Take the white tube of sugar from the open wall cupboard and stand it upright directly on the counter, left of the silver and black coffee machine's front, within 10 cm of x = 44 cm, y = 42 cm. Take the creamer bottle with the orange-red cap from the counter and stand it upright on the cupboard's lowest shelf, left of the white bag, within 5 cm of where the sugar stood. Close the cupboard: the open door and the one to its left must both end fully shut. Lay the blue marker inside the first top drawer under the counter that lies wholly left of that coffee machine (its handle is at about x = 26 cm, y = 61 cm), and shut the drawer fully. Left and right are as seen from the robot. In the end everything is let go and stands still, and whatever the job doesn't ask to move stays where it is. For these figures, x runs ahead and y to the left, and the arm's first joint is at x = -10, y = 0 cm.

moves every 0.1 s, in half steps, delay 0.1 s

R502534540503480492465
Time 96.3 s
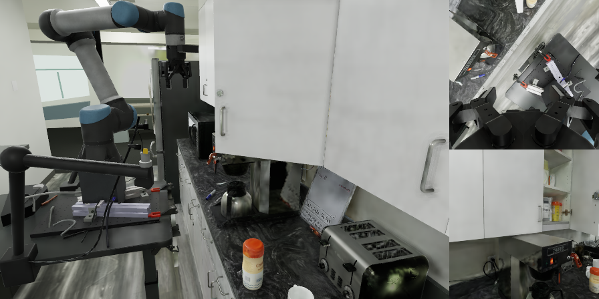C517 R457520532500600502441501419085

R503568584508462483465
R504602622512442477465
R503626649515430474490
R500638663516424471479
R496644669518420471493
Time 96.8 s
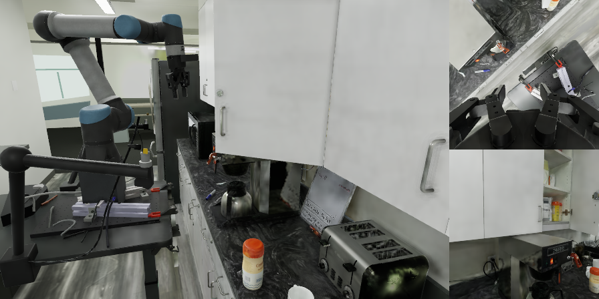C517 R459532547509599508463510408050

R492648671518420471500
R491650671516420471500
R488654670516420471500
R485654668514420472500
R480656667515422474500
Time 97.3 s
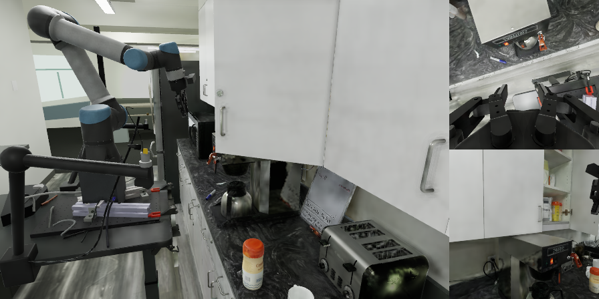C517 R459554572518596522506521402050

R477658664513422475500
R474660663514424477500
R471660662512424477500
R468662659512426477500
R466664656511428480500
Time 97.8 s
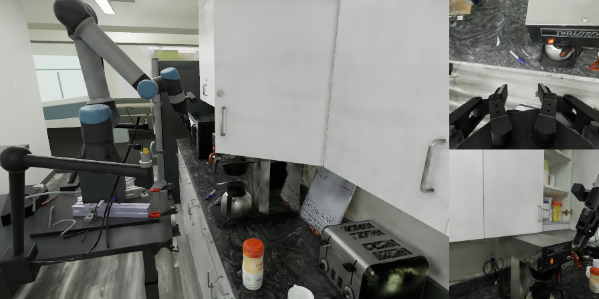C517 R457580599519591537550524417050

R463666653509430481500
R460668650509432481500
R459668648507434482500
R458670646506434482500
R457672643506436484500
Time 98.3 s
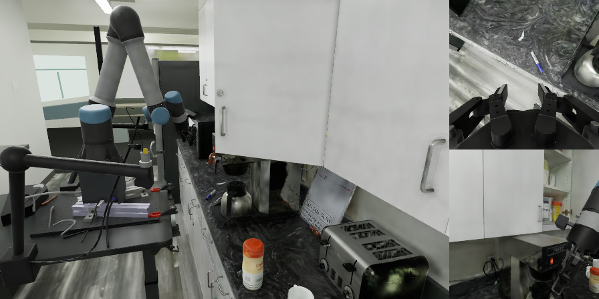C517 R453602620514588546575521438050

R454674642504436485500
R452674638504438485500
R450676637503438486500
R450678632503438486500
R449678630503440486500
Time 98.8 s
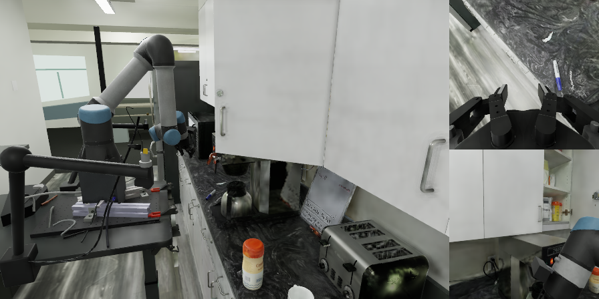C517 R448627641505586551593515466050

R451680630504440485500
R450680628505442487500
R451684625507442486500
R452684623509444485500
R454688617511444485500
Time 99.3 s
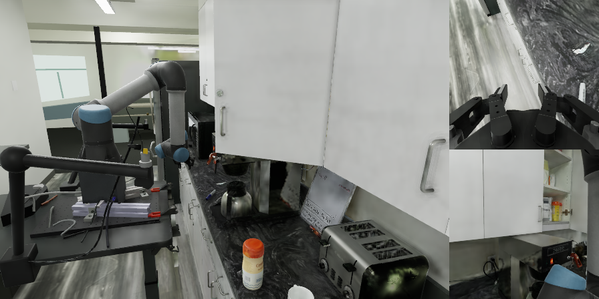C517 R442654660496584554600508496050

R455690613513446484500
R459696602518448481500
R463702592524450481500
R469706570533456475500
R474708552541462469500
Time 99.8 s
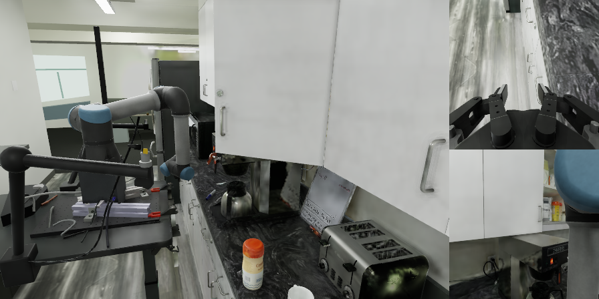C517 R437683677489580559597497523050

R479698527550476455500
R480686504556488443500
R501664487551500437500
R520644476543508434500
R543616477523512447500
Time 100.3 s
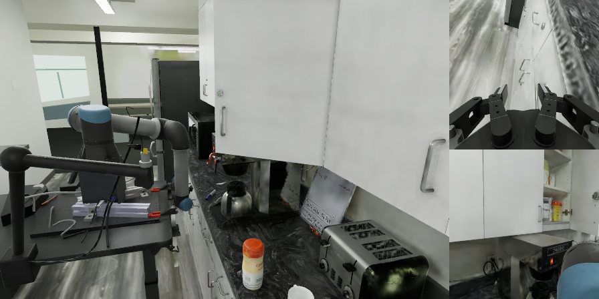C517 R437711680502563578590465526050

R563594480507512460500
R553564486498508475500
R539542490496506486500
R523526492497502493500
R510516493
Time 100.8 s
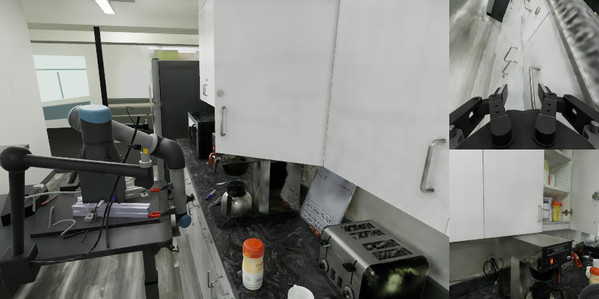C517 R444721679516558580583449521050

R504510494
R500508496
R500506496
R498504496
hold
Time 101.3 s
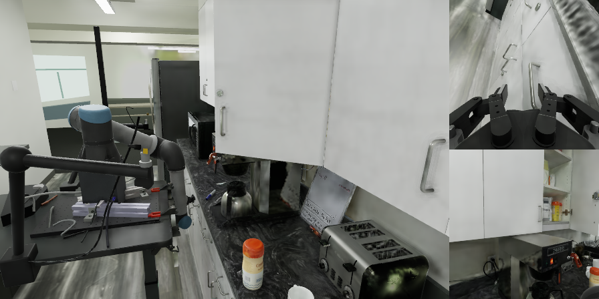C517 R445722678517559579583448521050

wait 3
R501498502
R502496504
R511512506497502503500
R518526507494504507500
R517528508494502507500
R511528504496502506500
R490518498495502509500
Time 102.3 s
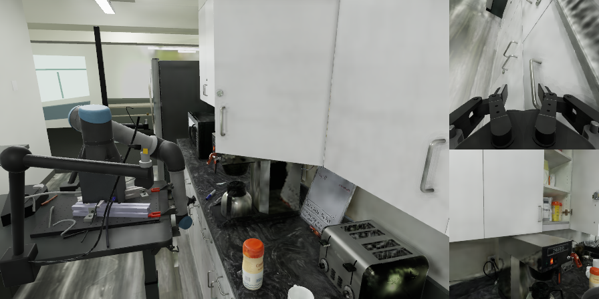C517 R446725678516561578584451521050

R471510493494502511500
R451502488492502517500
R436498484492502521500
R429498482491502524500
R427496481491500524500
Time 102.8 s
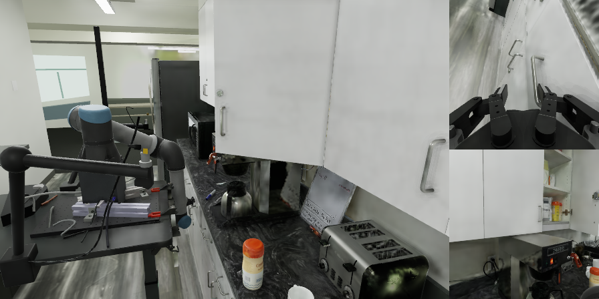C517 R441726677512564576588458521050

R442496486493500518500
R454496489495500513500
R465470500496492511500
R473446507497486508500
R480410519505472496500
